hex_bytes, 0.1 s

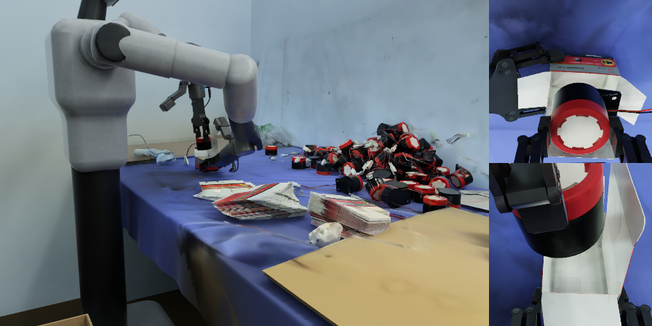R -119 293 1500, -44 44 78, 87 0 49, 58. L -149 191 1516, 10 99 6, -54 1 84, 51. Camera 314, 0 18 98, 100 0 0

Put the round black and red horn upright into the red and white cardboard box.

8008008008008008004A17EF8038157FE7CE7FDDB3
